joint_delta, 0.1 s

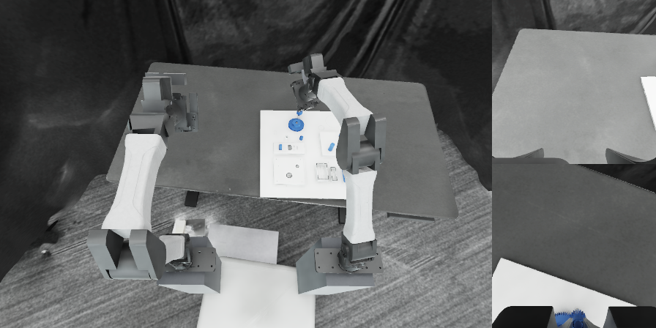R joints 11 133 116 -42 -3 -6, 531 -142 62, 50 16 -85, 31 -95 1, 11. L joints 0 73 72 -41 0 1, 342 248 229, 75 -1 -66, -2 -100 -1, 74. Camera -131 50 871, 47 1 -88, 1 -100 -1

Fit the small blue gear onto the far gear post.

R502510499502503500489
